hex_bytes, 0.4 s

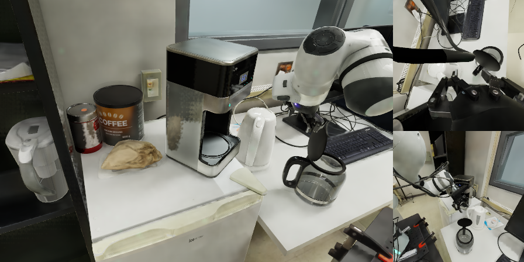R 350 365 657, 30 80 51, 56 28 -78, 72. Camera 659, 4 54 84, 100 -7 0

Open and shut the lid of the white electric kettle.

8E75E98627E765F9BC437
